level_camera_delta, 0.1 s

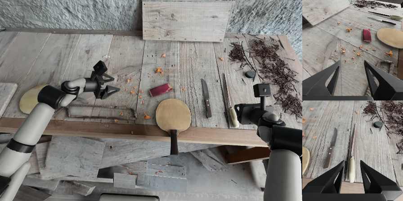R 348 542 265, -1 71 71, 100 0 1, 42. L -174 548 386, 73 56 39, 47 0 -88, 63. Base. Camera 624, -2 88 48, 100 2 0

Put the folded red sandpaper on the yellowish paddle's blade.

R500500500500500500501 L500500500500500500501 B501491500
